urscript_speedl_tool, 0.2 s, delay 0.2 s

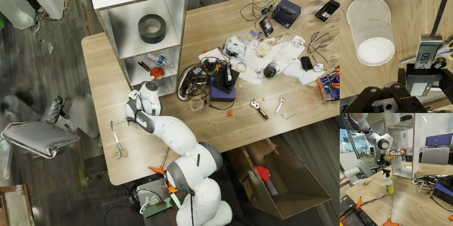R -206 1227 317, -38 90 -23, 15 -19 -97, 38. Camera 1427, 2 96 27, 100 -2 0

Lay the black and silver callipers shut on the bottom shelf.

speedl(in_tool([0.000, 0.019, -0.028, 0.37, -0.13, 0.58]), a=5)
rq_move(255)
